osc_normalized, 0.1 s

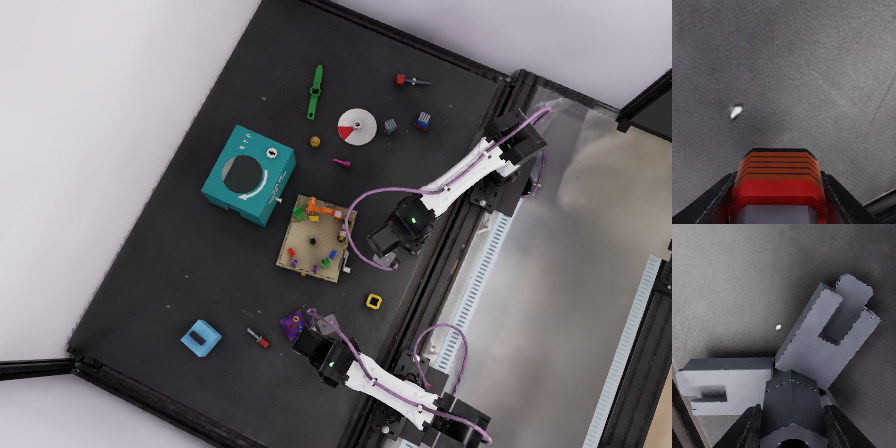R 154 -35 51, -1 -1 -100, 99 -15 -1, 24. L 167 294 54, 0 -1 -100, -63 -77 1, 32. Camera 192 275 1369, 9 -20 -98, -90 -43 0

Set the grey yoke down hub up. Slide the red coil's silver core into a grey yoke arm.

[0.006, -0.007, 0.000, -0.004, -0.003, 0.009, 1.00, 0.013, -0.049, 0.013, 0.000, 0.000, 0.013, 1.00]
